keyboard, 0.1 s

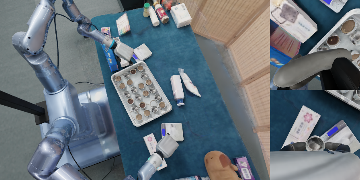R 148 961 8, -14 99 10, 61 0 80, 39, tips -11 98 114, -26 133 141, -31 77 83, -45 60 77, -63 68 61. L -65 959 493, -10 96 -26, 91 -1 -41, 54, tips 15 88 125, 28 135 140, 32 74 89, 50 64 80, 65 80 68. Camera 1062, 0 95 31, 100 0 0

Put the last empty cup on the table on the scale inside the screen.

R> d10 f2 w7 e2 x17 L> a5 r2 w11 e1 z7
